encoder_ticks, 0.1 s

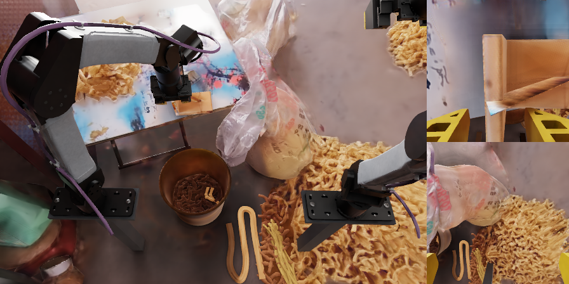R joints -12 77 99 -82 -5 -12, 279 -355 317, 50 -1 -87, 1 -100 2, 93. L joints -37 99 64 -46 -10 -43, 286 131 57, 23 4 -97, 12 -99 -2, 39. Camera -244 0 718, 51 2 -86, 2 -100 -1
1913,2923,3170,1113,1991,1913,93,1627,3179,2780,1528,1933,1557,39

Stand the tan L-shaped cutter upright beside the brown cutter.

1913,2923,3170,1113,1991,1913,93,1627,3178,2778,1528,1939,1555,35
